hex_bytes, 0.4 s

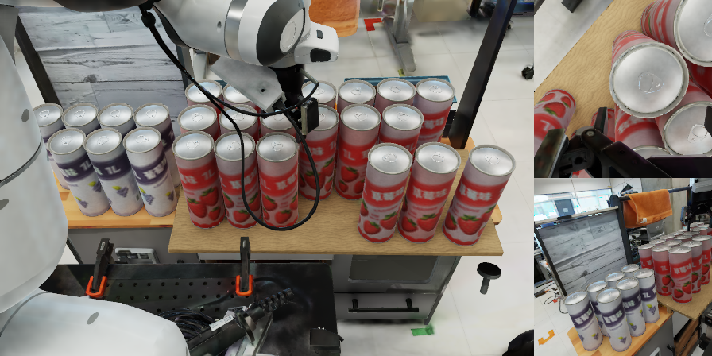R 7 601 657, 0 100 3, -68 -3 73, 88. Camera 908, -3 75 67, 100 4 0

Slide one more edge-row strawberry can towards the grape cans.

66D5E18187FF7FB803001
